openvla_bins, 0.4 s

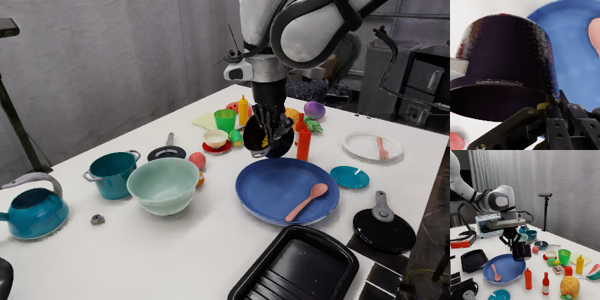R 118 -20 698, 17 81 57, 47 44 -76, 7. Camera 492, -4 -85 -53

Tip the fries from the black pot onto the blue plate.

152 144 120 157 128 77 0
